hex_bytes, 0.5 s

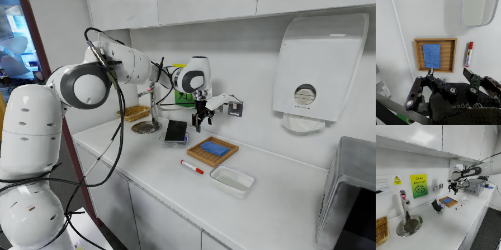R 74 403 849, 9 99 9, -68 12 -72, 87. Camera 569, -1 41 91, 100 2 0

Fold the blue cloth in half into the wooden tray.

done
